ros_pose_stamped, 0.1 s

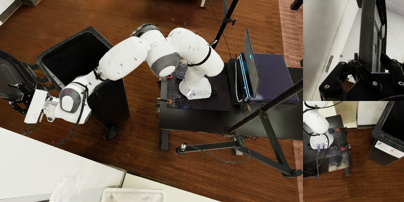R 864 309 437, 96 -17 24, -25 -89 38, 55. Camera 239 612 1058, 2 -44 -90, -100 -7 1
pose: {position: {x: 0.8641, y: 0.3093, z: 0.4365}, orientation: {x: 0.612, y: 0.070, z: 0.755, w: 0.224}}
gripper: {position: 0.0546}

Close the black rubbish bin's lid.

pose: {position: {x: 0.8146, y: 0.2590, z: 0.4477}, orientation: {x: 0.574, y: -0.078, z: 0.780, w: 0.237}}
gripper: {position: 0.0540}
